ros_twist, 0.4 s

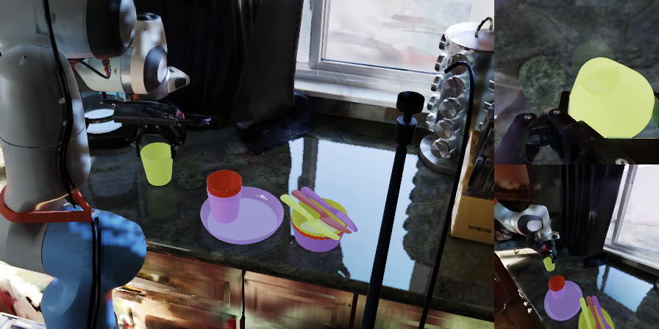R 497 93 77, 0 0 -100, -21 98 0, 77. Camera -547 -463 889, 77 25 -59, 30 -95 0

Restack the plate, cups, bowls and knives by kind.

twist: {linear: {x: -0.052, y: -0.129, z: 0.141}, angular: {x: 0.00, y: 0.00, z: 0.00}}
gripper: {position: 0.036}
